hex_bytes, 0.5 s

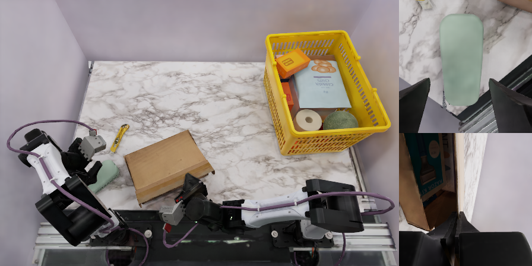R -42 840 289, -62 39 68, -17 -91 36, 2. L -379 876 326, 34 89 31, 68 -1 -73, 80. Camera 983, 0 88 48, 100 0 0

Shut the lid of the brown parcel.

7E769384F7F1803800FE6800800800800800800000
